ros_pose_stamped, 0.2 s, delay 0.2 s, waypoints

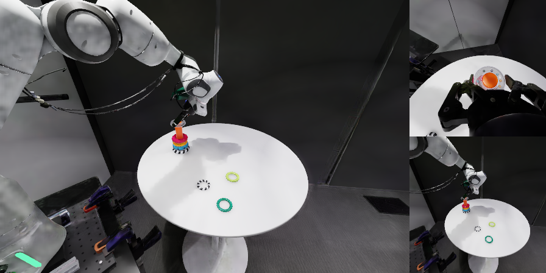R 619 196 186, -33 58 -74, 87 50 0, 86. Camera 198 -488 544, 59 64 -49, 73 -68 0
pose: {position: {x: 0.6188, y: 0.1959, z: 0.1860}, orientation: {x: -0.470, y: -0.807, z: -0.178, w: 0.311}}
gripper: {position: 0.0859}

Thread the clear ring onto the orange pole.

pose: {position: {x: 0.6222, y: 0.1996, z: 0.1410}, orientation: {x: -0.461, y: -0.811, z: -0.177, w: 0.313}}
gripper: {position: 0.0463}
